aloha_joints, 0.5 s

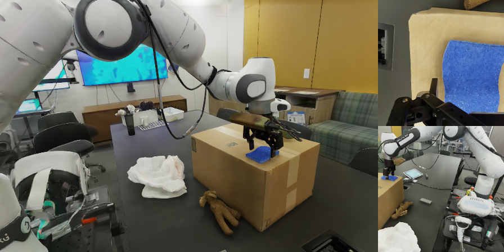R joints 2 47 4 -77 -3 131 -8, 764 60 276, 9 2 -100, -23 97 0, 84. Camera 279 -438 607, 35 89 -30, 92 -38 -7
[0.029, 0.814, 0.062, -1.351, -0.044, 2.280, -0.139, 1.00]

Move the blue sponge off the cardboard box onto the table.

[0.027, 0.834, 0.065, -1.350, -0.041, 2.321, -0.141, 1.00]
